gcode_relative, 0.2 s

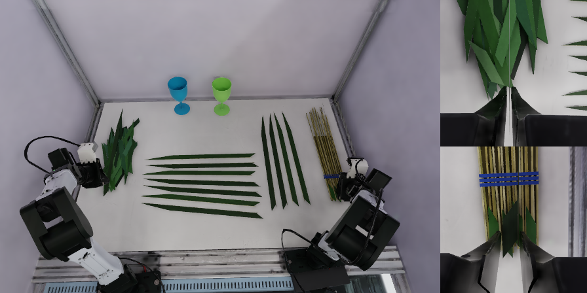R 218 -481 42, 68 -14 -72, -17 -99 3, 21. L 375 399 67, 55 -28 -79, -14 -96 24, 2. Camera -132 26 985, 54 -7 -84, -14 -99 -1

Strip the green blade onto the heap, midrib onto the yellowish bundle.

T1 G91 G1 X-0.3 Y0.2 Z-0.3 A0.0 B0.0 C0.0 S10.1
T2 G91 G1 X-0.6 Y-0.1 Z0.2 A0.0 B0.0 C0.0 S0.0
